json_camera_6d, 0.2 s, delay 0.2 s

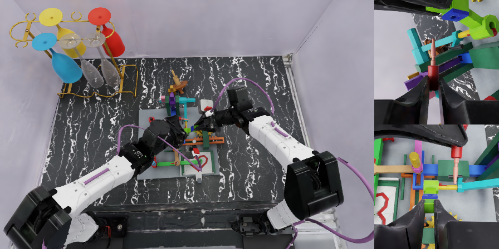R 36 8 757, -92 18 34, -6 -94 34, 12. L -41 -17 748, 55 -39 74, -34 71 62, 13. Camera 839, 1 -37 -93
{"right": {"position": [0.036, 0.008, 0.757], "rotation": [-0.381, -0.290, -0.878, -0.057, -0.940, 0.336], "gripper": 0.012}, "left": {"position": [-0.041, -0.017, 0.748], "rotation": [0.761, 0.595, -0.258, -0.339, 0.705, 0.623], "gripper": 0.013}}

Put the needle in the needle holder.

{"right": {"position": [0.037, -0.002, 0.758], "rotation": [-0.383, -0.284, -0.879, -0.047, -0.944, 0.326], "gripper": 0.000}, "left": {"position": [-0.041, -0.017, 0.748], "rotation": [0.762, 0.594, -0.258, -0.339, 0.705, 0.623], "gripper": 0.000}}
